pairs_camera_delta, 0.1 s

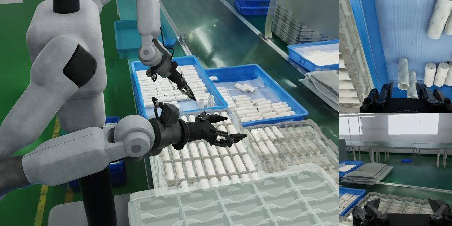R 182 38 908, 86 -6 50, 46 50 -73, 89. L 103 -73 1437, 60 58 54, -19 -56 81, 44. Camera 926, 0 -82 -57

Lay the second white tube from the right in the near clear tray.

L: position x=-1 y=+1 z=+0 rotation rx=-0.3 ry=-0.4 rz=-0.1 grip=+1
